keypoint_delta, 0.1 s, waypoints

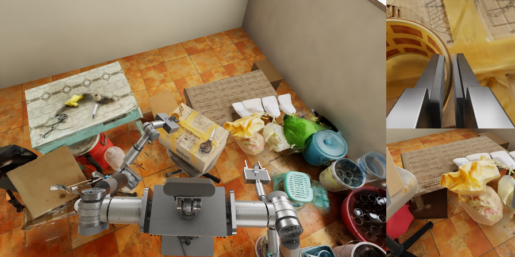R 420 1288 442, 2 40 91, 100 4 -4, 80. L -87 1215 720, 55 65 52, 68 0 -73, 5. Camera 1440, 2 88 48, 100 -2 0

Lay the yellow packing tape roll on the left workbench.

R499502499499499500499499500 L490451512494500509501500501
